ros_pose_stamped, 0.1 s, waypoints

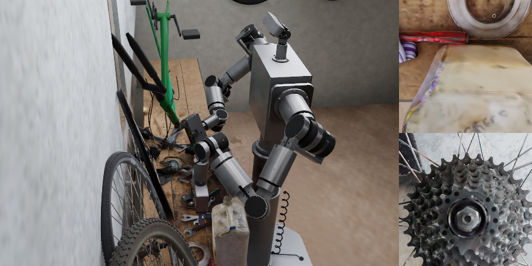R 438 45 348, 77 63 -4, 33 -34 88, 78. L 387 437 303, 4 -1 -100, -1 -100 1, 78. Camera 510 1555 1432, -9 -82 -56, -99 11 0
right_pose: {position: {x: 0.4380, y: 0.0446, z: 0.3484}, orientation: {x: 0.459, y: 0.557, z: 0.679, w: 0.134}}
right_gripper: {position: 0.0780}
left_pose: {position: {x: 0.3868, y: 0.4369, z: 0.3029}, orientation: {x: 1.000, y: -0.003, z: 0.018, w: 0.006}}
left_gripper: {position: 0.0776}

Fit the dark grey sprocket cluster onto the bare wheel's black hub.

finished: true
